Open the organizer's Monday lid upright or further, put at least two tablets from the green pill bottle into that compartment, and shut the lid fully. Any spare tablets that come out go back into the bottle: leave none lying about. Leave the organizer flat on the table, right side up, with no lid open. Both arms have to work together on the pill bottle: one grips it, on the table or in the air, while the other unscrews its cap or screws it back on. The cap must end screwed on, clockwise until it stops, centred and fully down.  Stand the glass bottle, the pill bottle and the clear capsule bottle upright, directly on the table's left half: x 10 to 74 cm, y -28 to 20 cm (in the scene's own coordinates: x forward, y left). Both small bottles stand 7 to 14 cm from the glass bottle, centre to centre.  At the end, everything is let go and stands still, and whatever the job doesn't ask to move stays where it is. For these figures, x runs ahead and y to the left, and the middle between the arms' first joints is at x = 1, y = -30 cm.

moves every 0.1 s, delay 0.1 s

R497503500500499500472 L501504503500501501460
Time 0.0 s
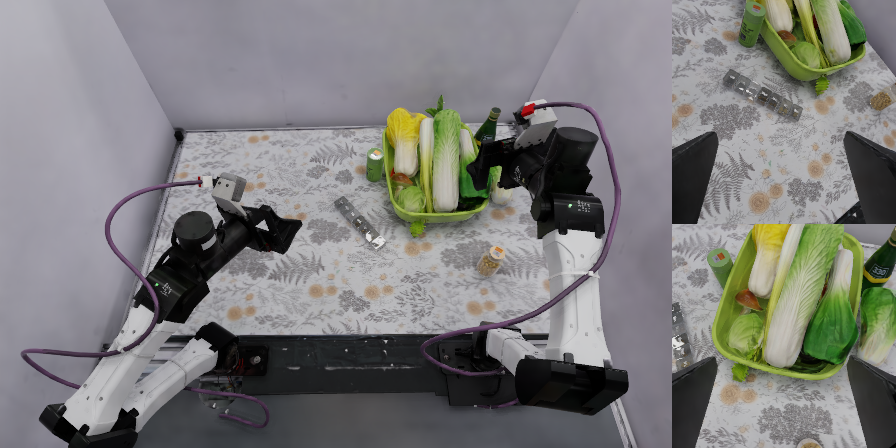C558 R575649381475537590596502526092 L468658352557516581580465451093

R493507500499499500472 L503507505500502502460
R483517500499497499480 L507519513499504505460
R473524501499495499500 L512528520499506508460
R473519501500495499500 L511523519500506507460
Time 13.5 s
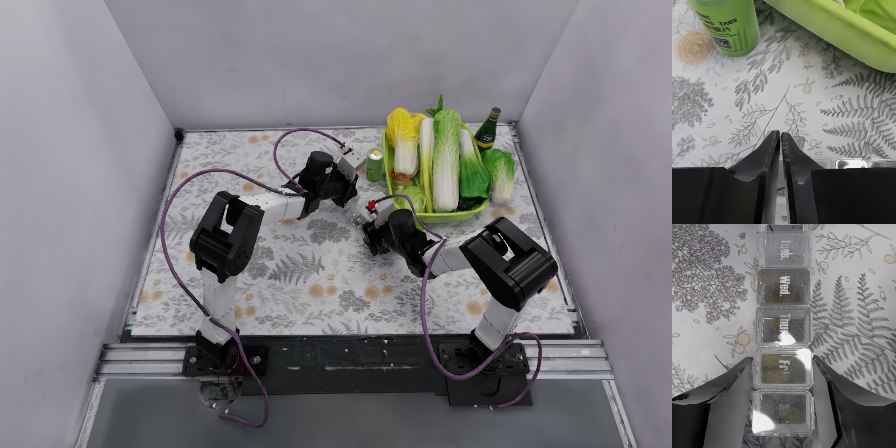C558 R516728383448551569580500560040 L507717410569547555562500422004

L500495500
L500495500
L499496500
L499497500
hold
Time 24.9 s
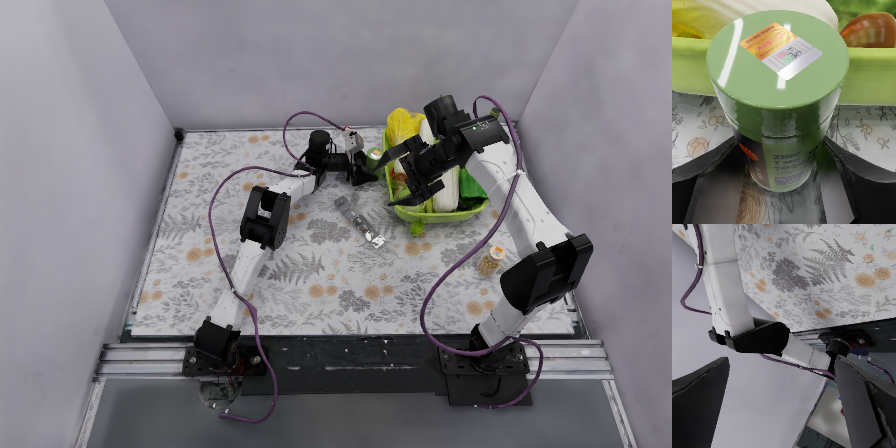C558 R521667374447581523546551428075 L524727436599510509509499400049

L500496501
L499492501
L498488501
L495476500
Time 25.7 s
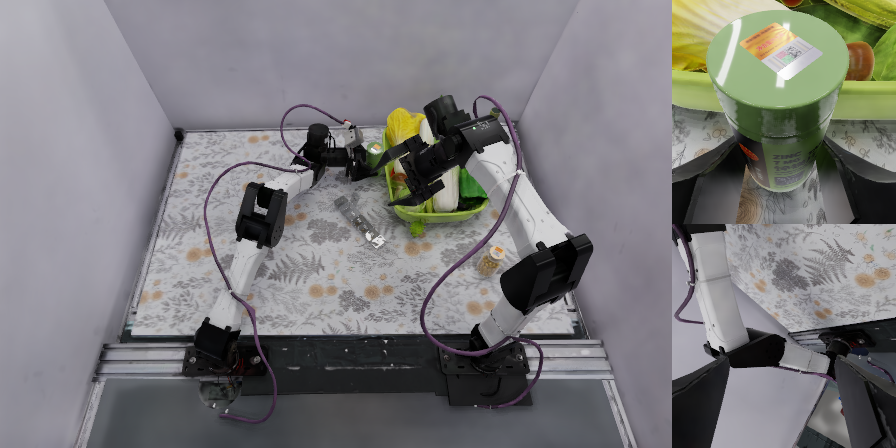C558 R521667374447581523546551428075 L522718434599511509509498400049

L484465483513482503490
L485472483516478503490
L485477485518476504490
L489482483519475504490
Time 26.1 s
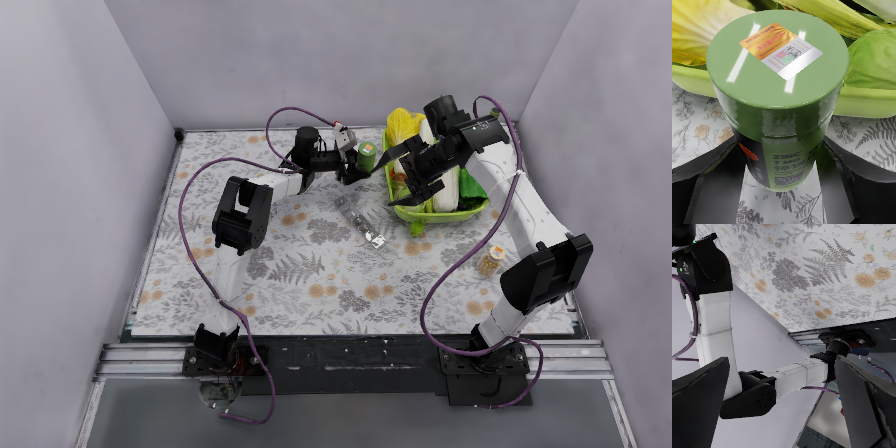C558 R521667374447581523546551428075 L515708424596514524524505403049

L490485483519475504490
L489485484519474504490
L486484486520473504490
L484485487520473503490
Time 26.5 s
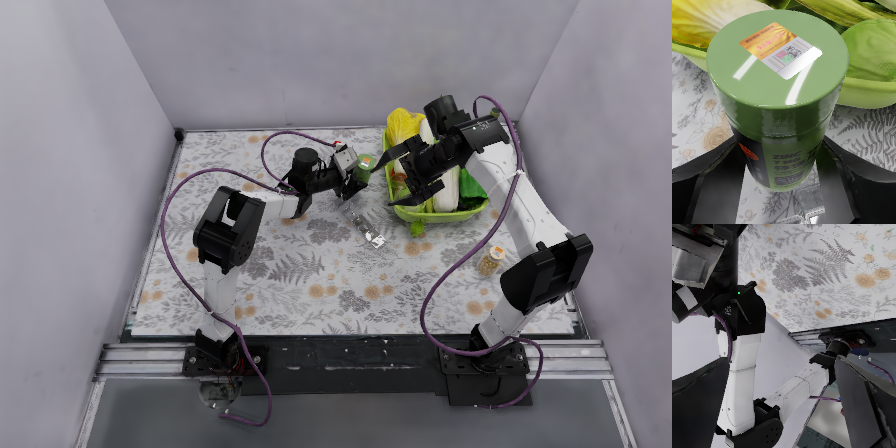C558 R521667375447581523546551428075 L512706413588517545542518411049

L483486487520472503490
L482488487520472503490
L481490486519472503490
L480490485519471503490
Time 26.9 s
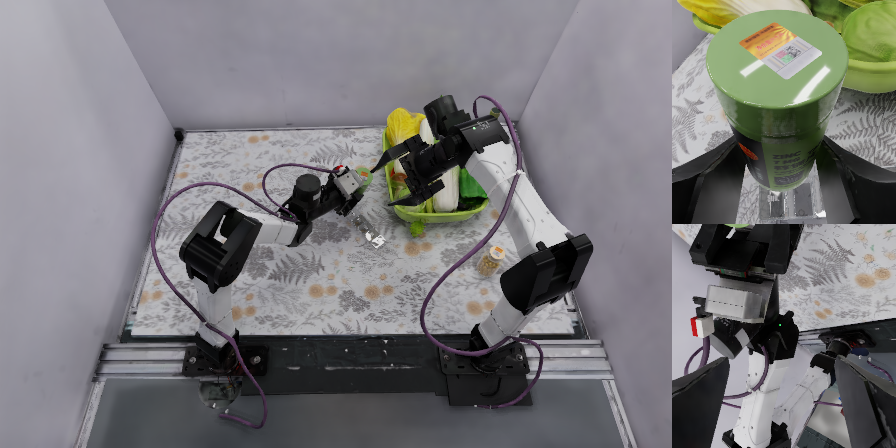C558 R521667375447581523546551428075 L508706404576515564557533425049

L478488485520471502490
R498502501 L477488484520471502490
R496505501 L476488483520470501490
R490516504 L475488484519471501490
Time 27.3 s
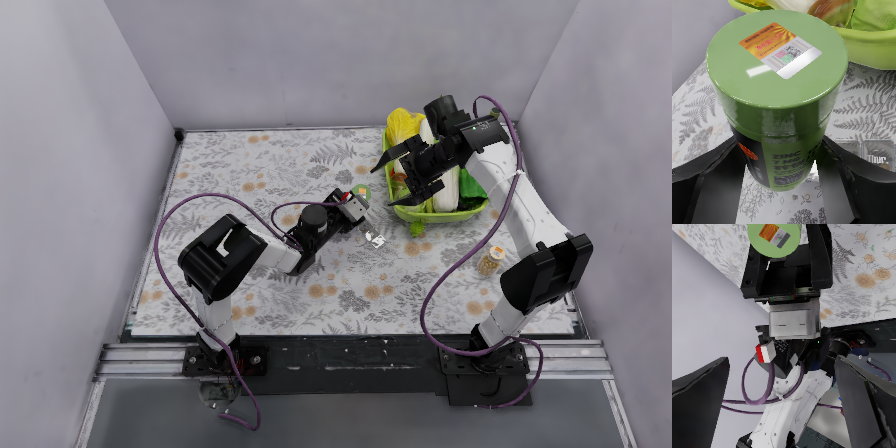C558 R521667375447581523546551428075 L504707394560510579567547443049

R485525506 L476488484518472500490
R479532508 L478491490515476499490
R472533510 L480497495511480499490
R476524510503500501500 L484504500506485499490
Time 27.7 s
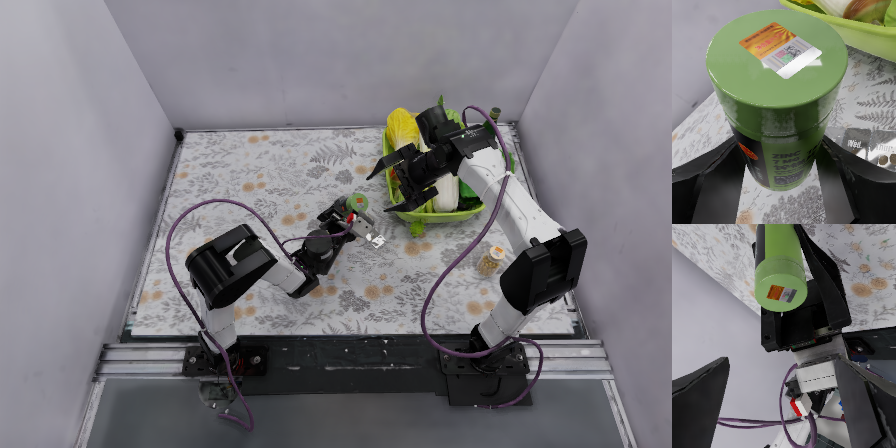C558 R519675375448582522547549426075 L500703388543498590575556465049

R477525513 L488509502503489500490
R479525513 L494510502501493500490
R481523511 L498513501500496500490
R481522509 L500515500
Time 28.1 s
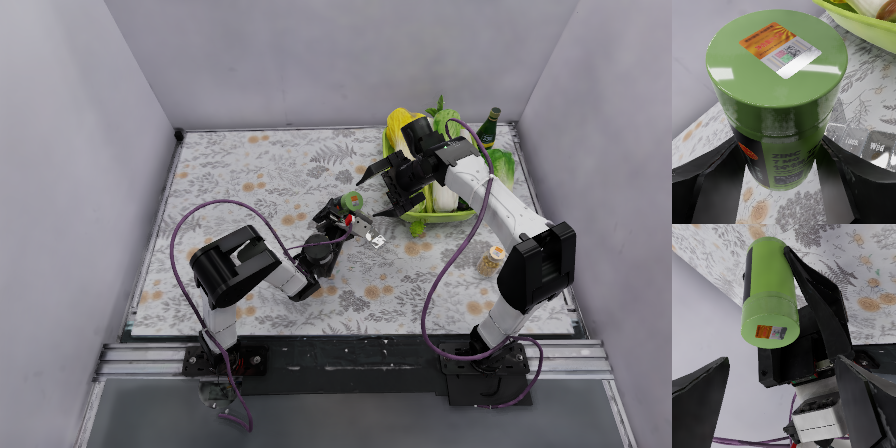C558 R513682378448582524546551427075 L497701388535493593579557475049

R483518508 L501515500
R485517507 L501515500
R488514505 L501510500
R490513504 L500503501
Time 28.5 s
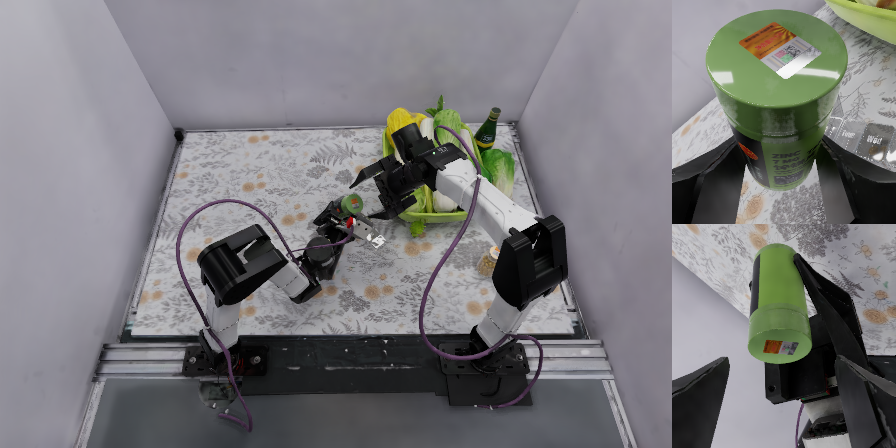C558 R510687380447581525546552428075 L497704388533494594578557476049

R490511503
R490512503 L501498501
R490514502
R491512501
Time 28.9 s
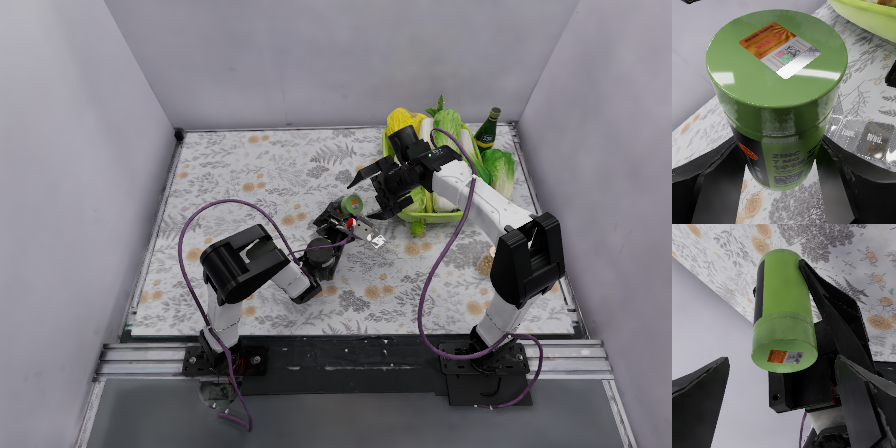C558 R508689381447581525545552428075 L496705388533493594579557476049

R492511501
R492510501
R493509500
R494509499
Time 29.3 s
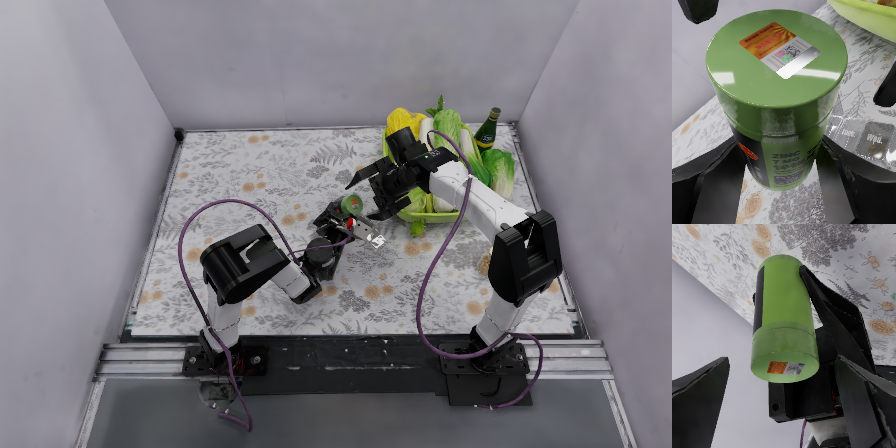C558 R507691382447581526545552428075 L496705388533493594579557476049

R494508498
R495507498
R495507498
R495507498
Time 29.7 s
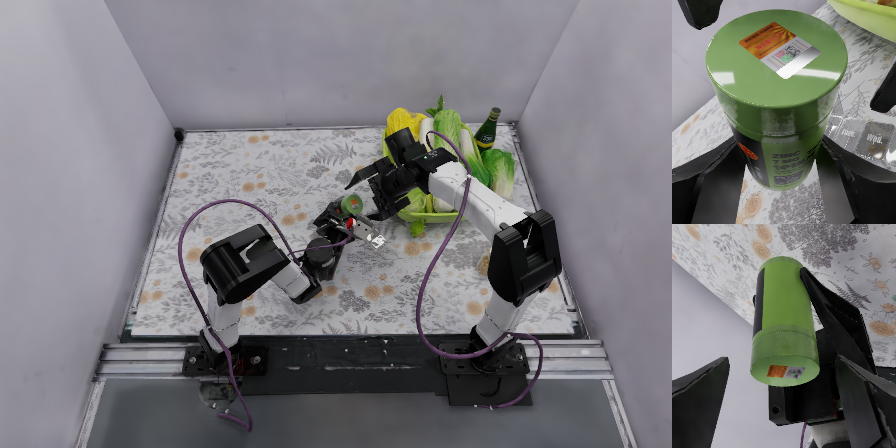C558 R507691382447581526545553428075 L496705388533493594579557476049

R496506498
R497504499
hold
hold
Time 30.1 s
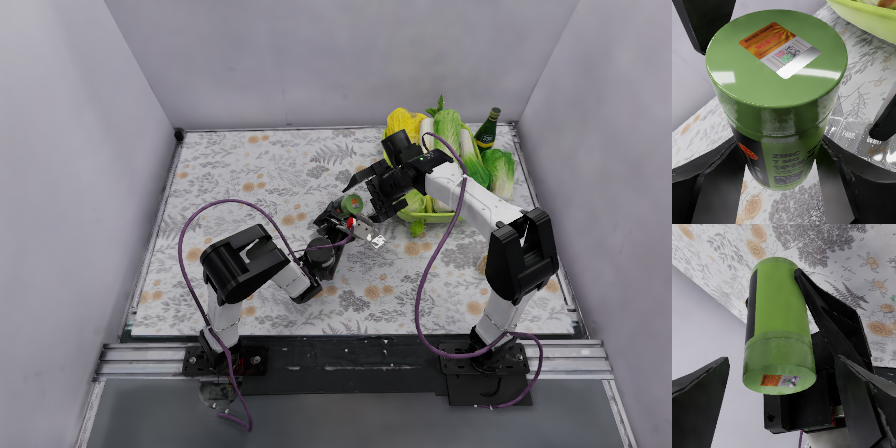C558 R506693381447582524546551428075 L497704388533493594579557477049

hold
hold
hold
hold
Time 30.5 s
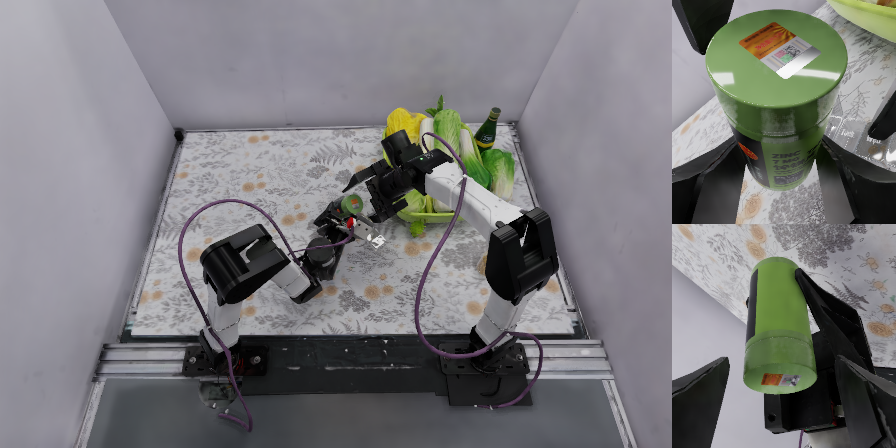C558 R506693381447582524546551428075 L497705388533494594579557476049

hold
R500498500500499502500
R499497499501499503500
R499496498501498505500
R499495496501498506500
R499493496501498505500
R500490498502499505500
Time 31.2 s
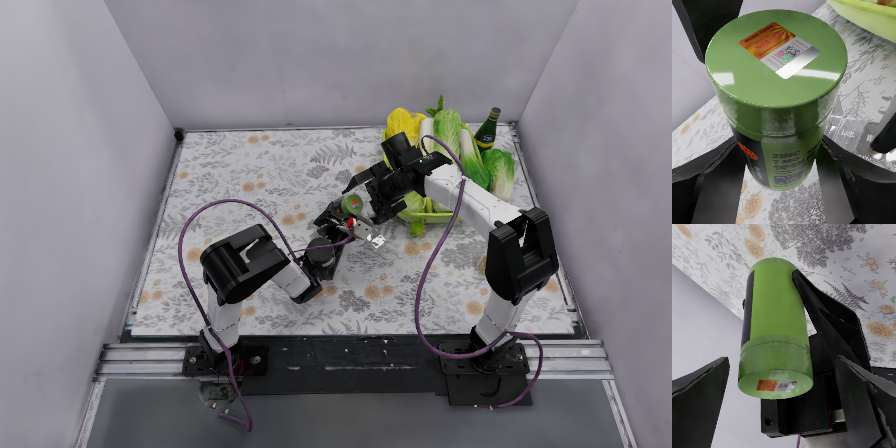C558 R505695381446581523546551428075 L497705388533494594579557476049

R501487500502499504460
R501488499502499504460
R502488499502499503460
R503490496501499502460
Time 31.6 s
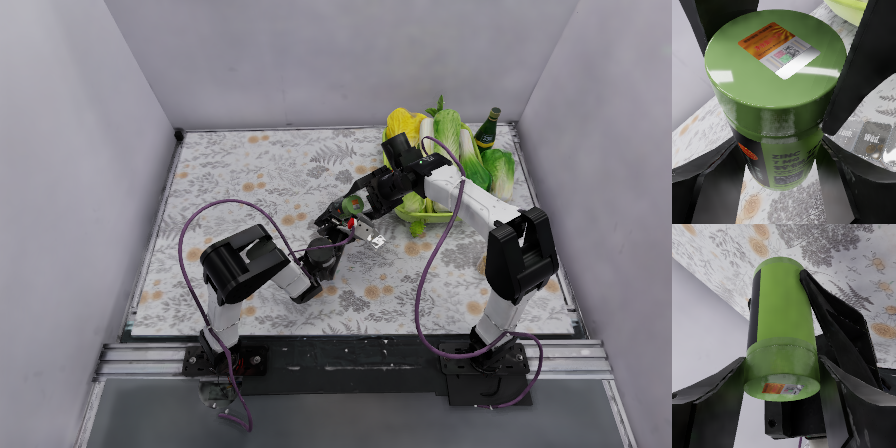C558 R504695381445580524545553428049 L497705388534494594578557476049

R502490496501499502460
R501490495501499502460
R500491495502496501490
R500493496503494500490
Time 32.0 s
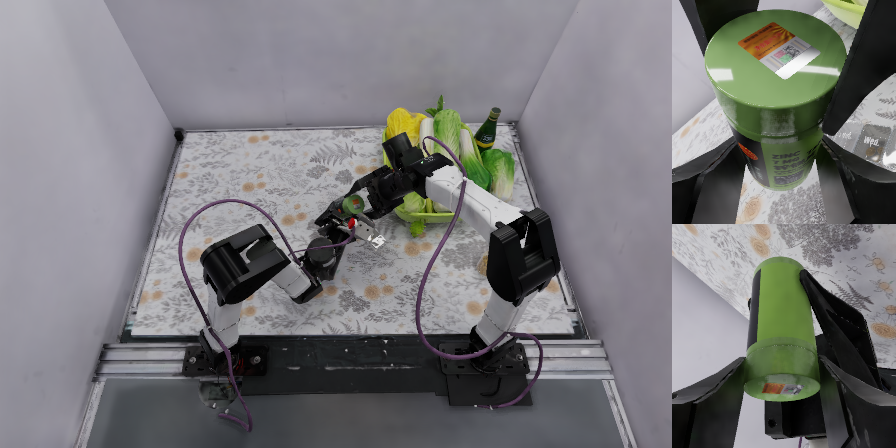C558 R505694381445579525545554429049 L498704388534493594578558476049

R499494497506488498490 L498503499
R498494497509483496490 L498503499
R497494497513476493490 L498503499
R497496498517471491490 L498505500
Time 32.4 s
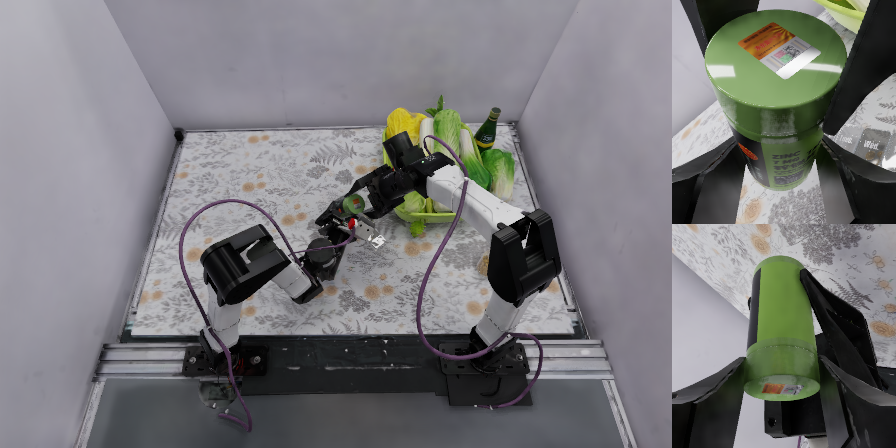C558 R505692381444579525547555431049 L498703387534491594579557477049

R498500499519468489490 L498510500497500503490
R500503500520467487490 L497513499496500504490
R500503502522467486490 L497513499496500505490
R501503503523467486490 L497513499497500505490
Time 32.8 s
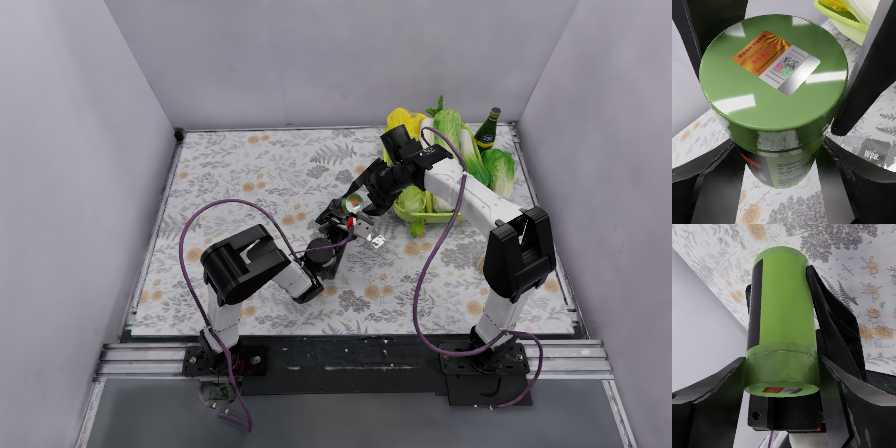C558 R504691381444580522562558447049 L498701388533489594581554478049

R501502503523467486490 L497512499497500506490
R500502504523467486490 L497511499498500505490
R501501506524468486490 L496510499498499505490
R501500507524468487490 L496508500498499504490
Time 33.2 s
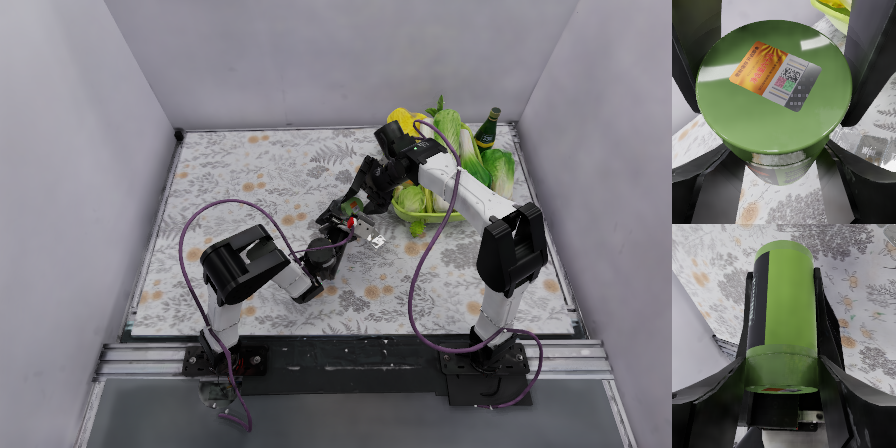C558 R504692380446582519577557472049 L498702387534491593580555476049

R500497507524469488490 L496506500499498502490
R500496508526468487490 L497505500
R501495509527466487490 L498504500
R501495510528466487490 L498505500
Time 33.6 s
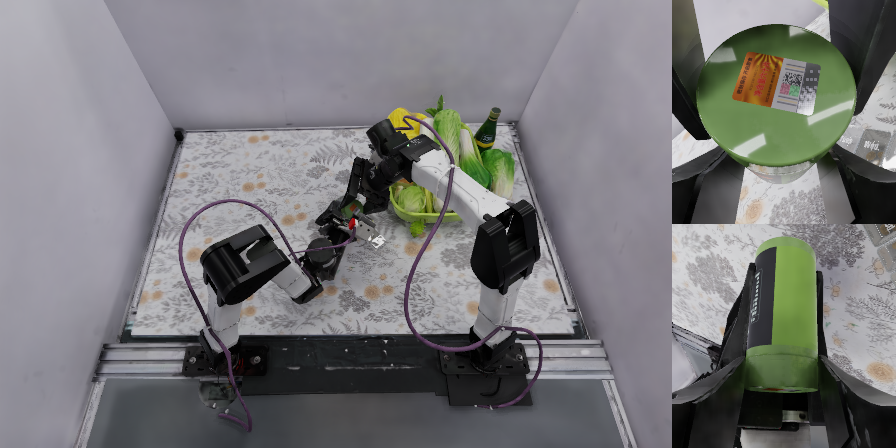C558 R503692379449584517585553495049 L498703387534492594578558477050

R501494511527466488490 L499505500
R501493512527467488490 L499505500
R501491513526468489490 L499504500498500497490
R501489515526469490490 L499503500498500496490
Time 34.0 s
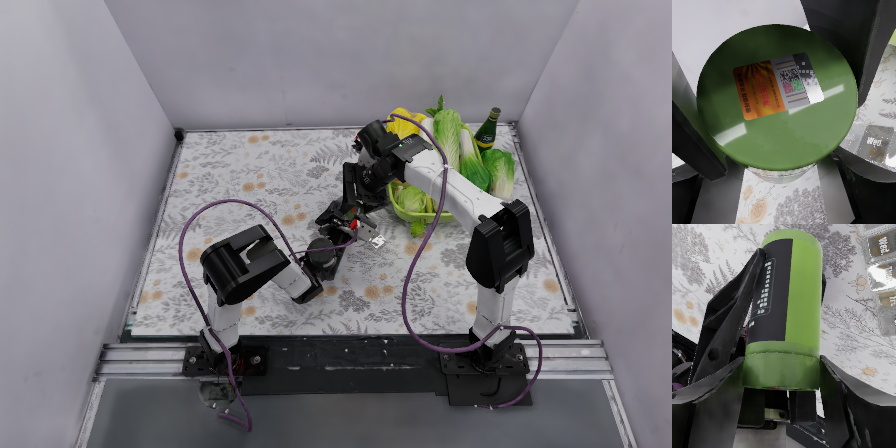C558 R503693378452586517587544523049 L498703387534493594576561477049

R501489515525472491490 L499503500498500495490
R500488516523474493490 L499503500498500495490
R500486516520480495490 L499503500498500495490
R500484518517487497490 L499502500499499495490
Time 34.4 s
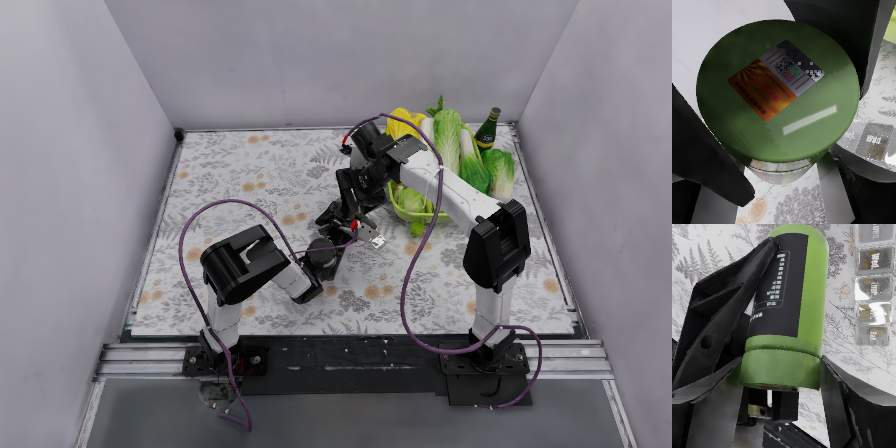C558 R503694377455588516582534545051 L498704387535493594576561476050

R501479517514492499490 L499501500499499496490
R502475516512496500490 L498500501500499497490
R506468512511498501490 L498500501
R509462509510499502490 L497501501
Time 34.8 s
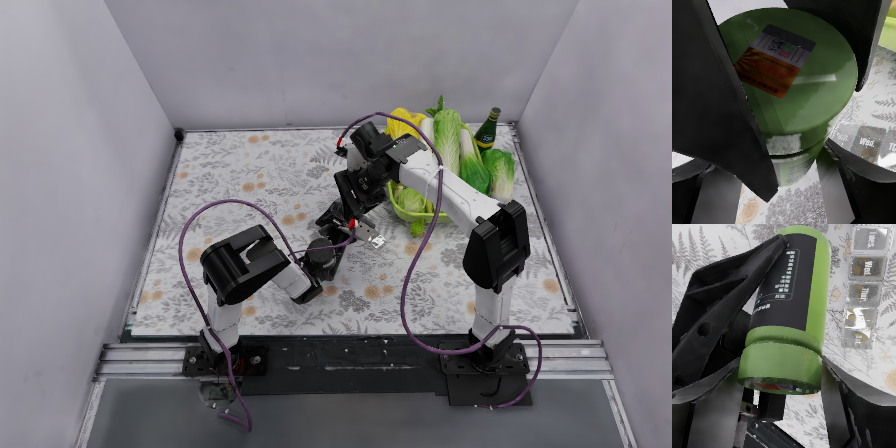C558 R504693377456588516578530554050 L498704387535493593578557475049

R510461508509500502490 L497502501
R512460508509500502490 L496503501500497502490
R511462508509501502490 L495506501499497504490
R510466508509501503490 L494507502498496504490
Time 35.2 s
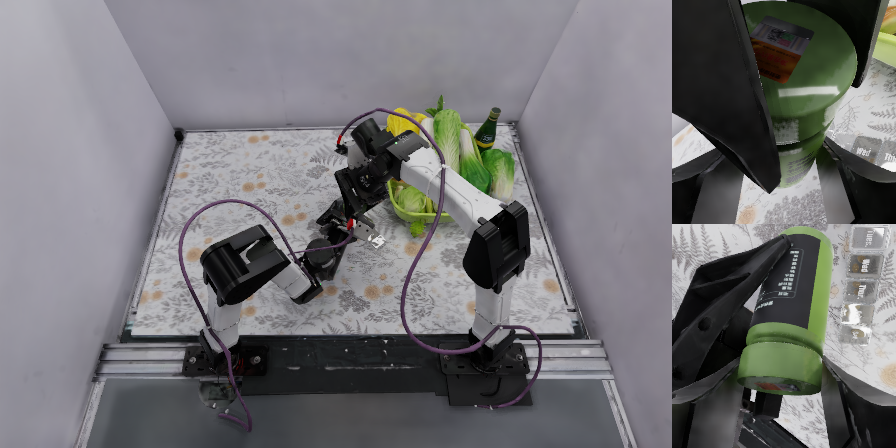C558 R505691377456588516578529556050 L499702387537489592580554474049

R509468508508501503490 L493509502498496505490
R508468508508502503490 L493510502498496505490
R508468508508502503490 L493509502498496505490
R508468508508502503490 L493509502498496505490
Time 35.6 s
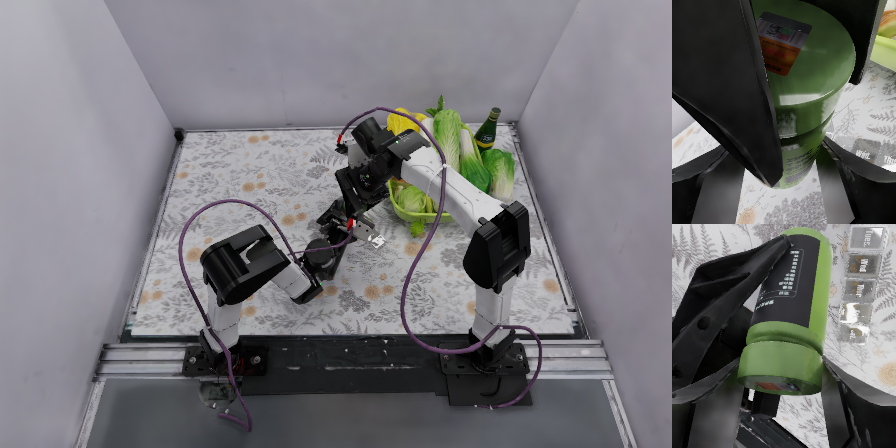C558 R505690377456588516577528557050 L500701387537489592580554474049

R507470508508502503490 L492511502497495505490
R506474508508501503490 L491514502496494506490
R504481507507501502490 L490519503495494508490
R502488505505501501490 L488525502494493510490
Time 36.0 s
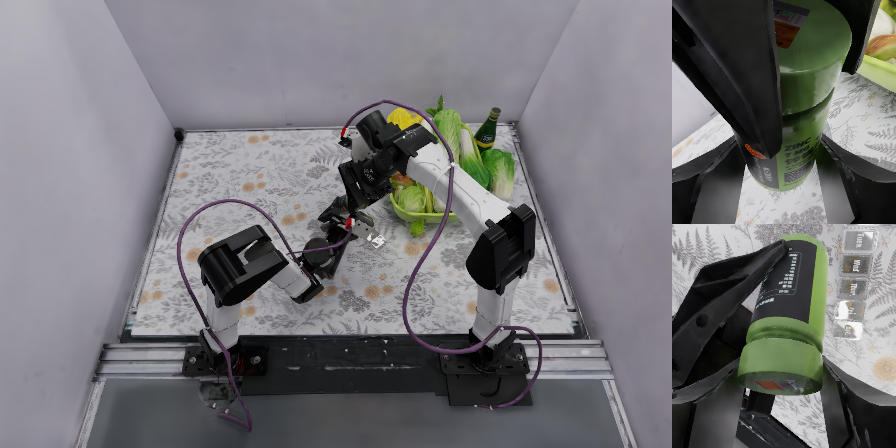C558 R507685378455587519578528557049 L501697387539483591582551474049

R500493505504500501490 L486529503493492510490
R500493505504500501490 L485530503493492511490
R499494505504500501490 L485530503493492511490
R495502505 L494514502497496506490
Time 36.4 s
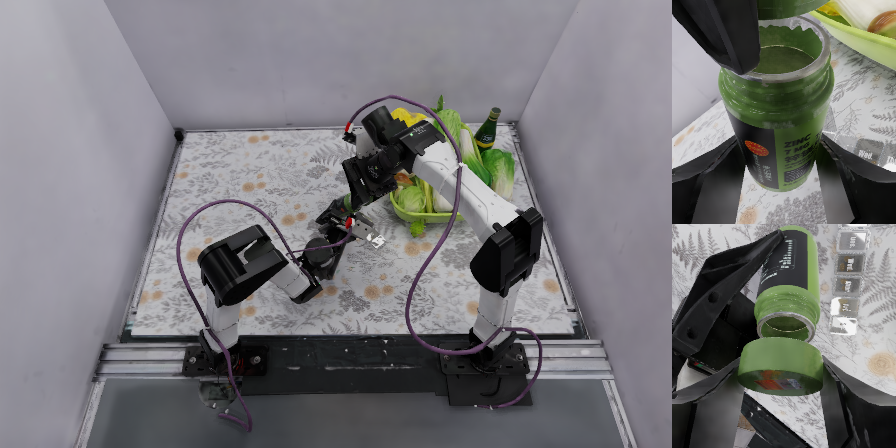C558 R509678378452585524577527557049 L497705387535494594579556474049

R490529502495499496490 L509481501506501497490
R490547504490500493490 L514466502509503492490
R491546502489500493490 L514465502510503491490
R493536499491499494490 L512467503509503491490
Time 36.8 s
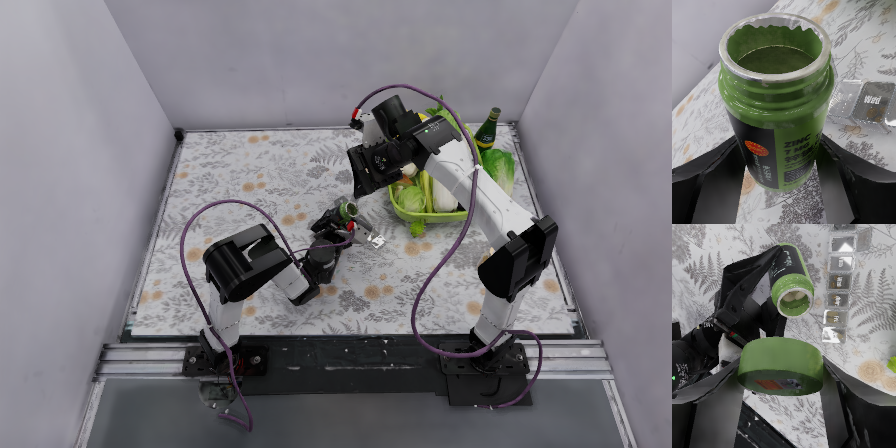C558 R509675380451582529577526558049 L494712387531503595575561474049

R495521498494499497490 L509471501508503492490
R497507498 L507478499506502494490
L505484498504502495490
R500498499 L505490498503502497490
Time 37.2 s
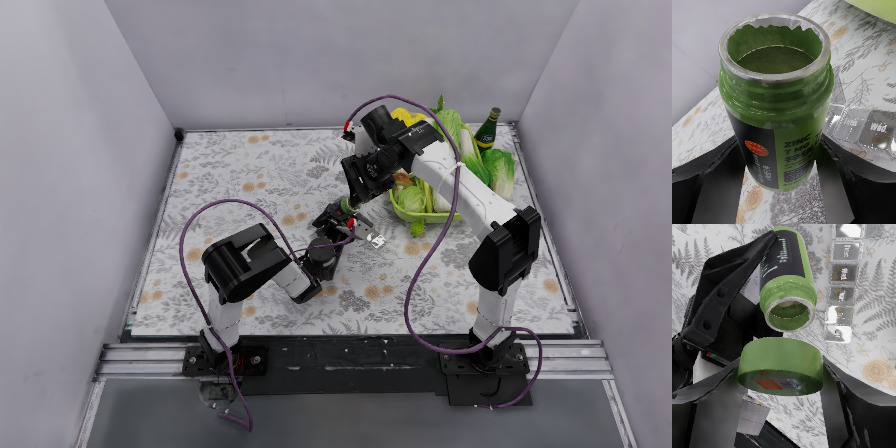C558 R508682380454586524578526558049 L495706388531496595578559477049

R500498499 L503496499
hold
L501503500
L500503500
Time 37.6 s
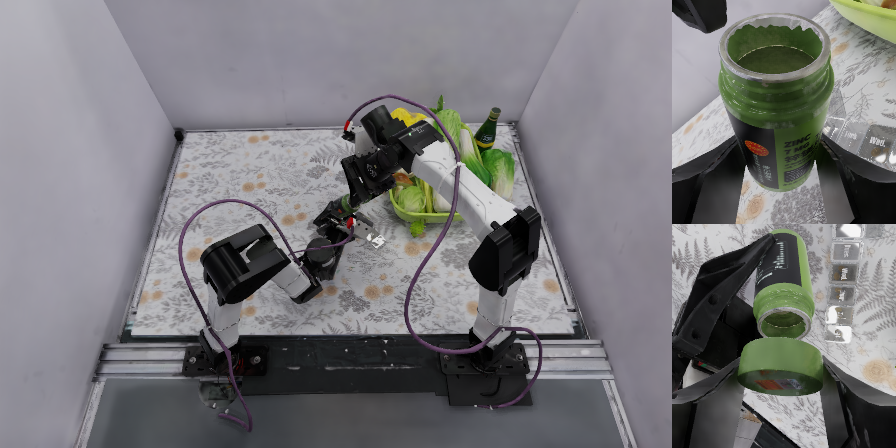C558 R508682380454586523578526557049 L496704388532492594579557478049

L500504500
L500504500
L499503500
L499503500
L499503500
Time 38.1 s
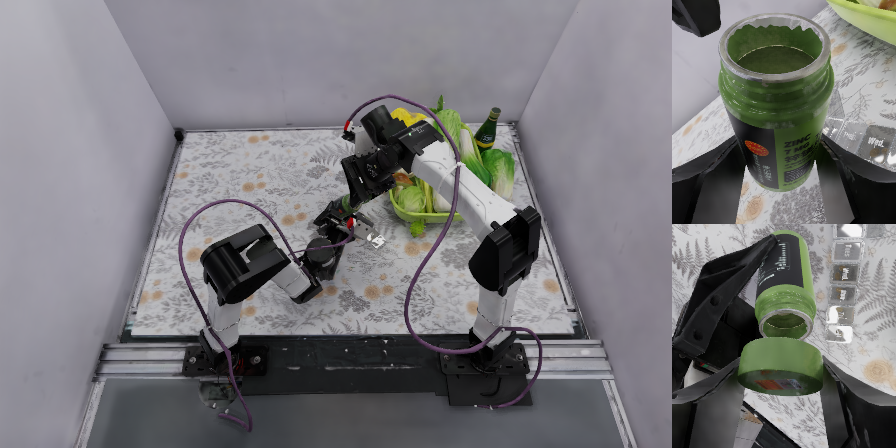C558 R508682380454586523578526557049 L497704388533492594579557477049

L499503500
L499503500
R503497502 L499503500
R506494505 L499503500
R510491513502502498490 L499504500497501499490
R513490521505503497490 L500505500495502498490
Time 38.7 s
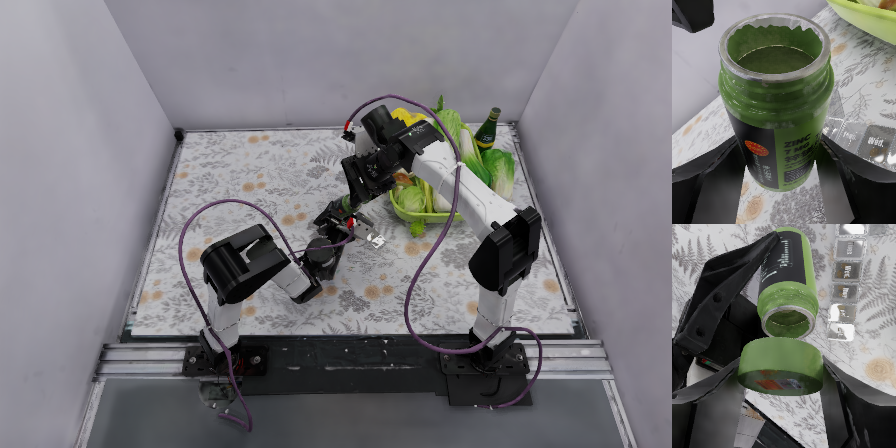C558 R508681380453586523577527557049 L497704388533493594579557477049

R515499530509507493490 L500506499490506495490
R518509535512510488490 L501505498486508492490
R516515538514513485490 L501506497481511489490
R513515541517514485490 L498512497478512488490
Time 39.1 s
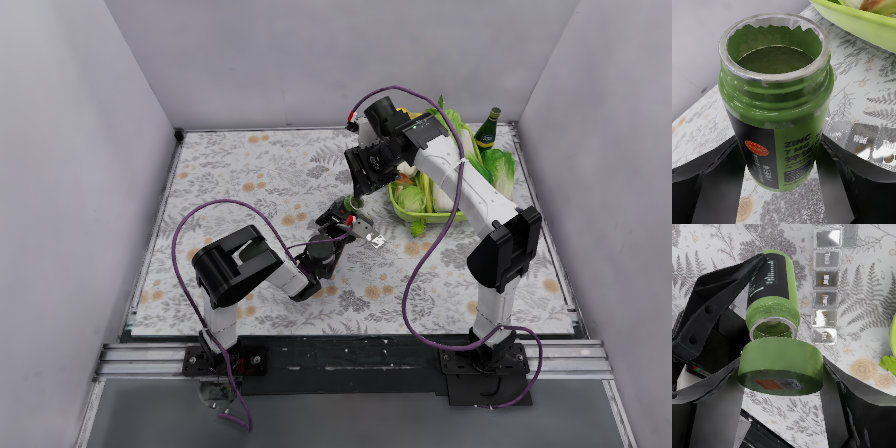C558 R511679385458586530581520555049 L499703387538498592579552468049

R511513538516513488490 L498522496475513489490
R507511531514511490490 L499528494473514490490
R504510521510508493490 L501530491472515490490
R502508515506506495490 L502527490472515489490
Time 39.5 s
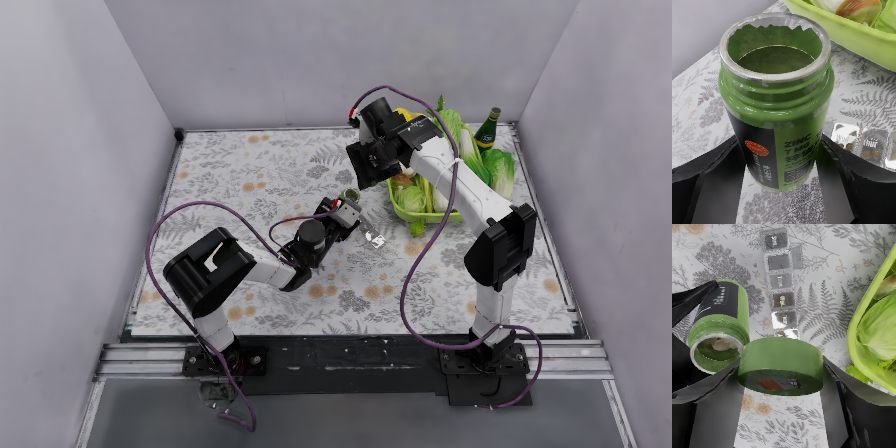C558 R514681393470585544588506548049 L498704388549509587580536451049

R501508510504504496490 L503521490473515488490
R501508508503503497490 L505517491474515487490
R500507507503502497490 L506512492475515486490
R499507506502502498490 L508507494476515485490
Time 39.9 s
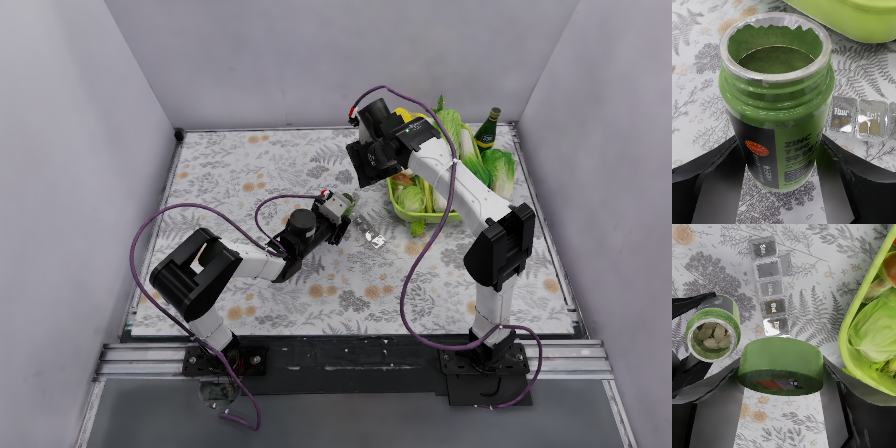C558 R514681395473584548589503546049 L497711386561524576575515435049

R500507505 L508505494476515485490
R500506504 L508504493476515485490
R501504502 L508507492475515486490
L508511491474515486490
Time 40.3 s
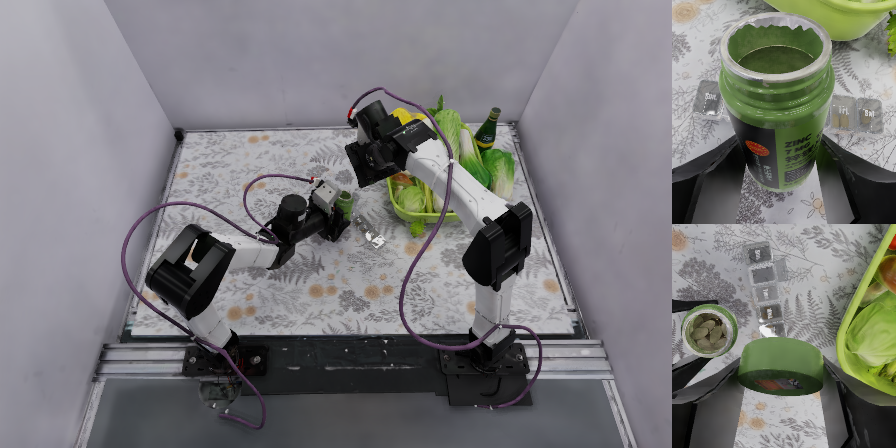C558 R514683396475583549590500544049 L498711386573529562567491426049

L507516490473516487490
L505519489472516488490
L504517488472514490490
L504514488471512491490
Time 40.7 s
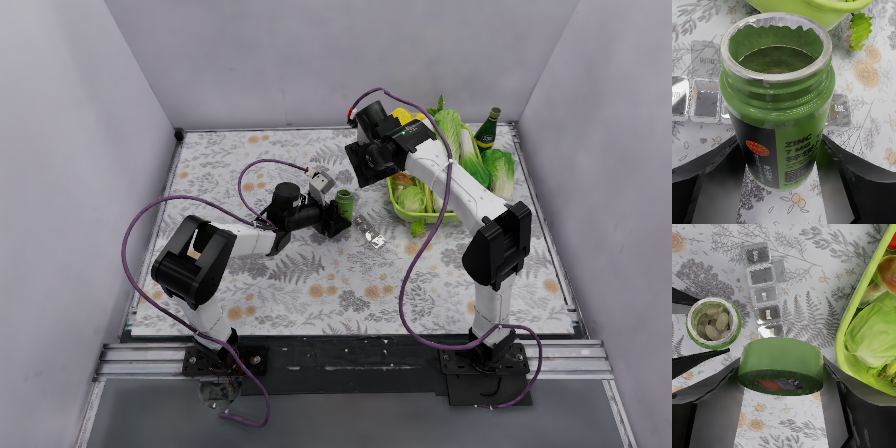C558 R514683396476583549590500544049 L499713385583531546554468423049

L503513488470509494490
L501514487468506497490
L498516486466503501490
L497518485465502502490
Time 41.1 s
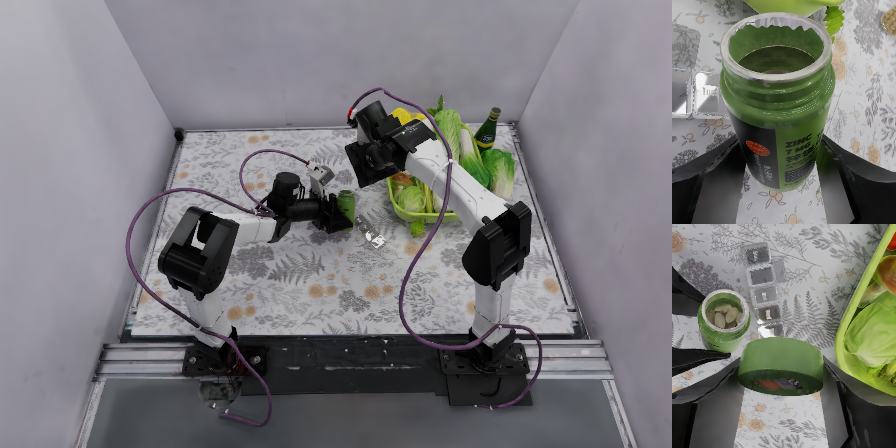C558 R514683396476583549590500544049 L501713384588534532546448428049

L496519486464501504490
L495521487463501504490
L494520488462501504490
L494519489462501504490
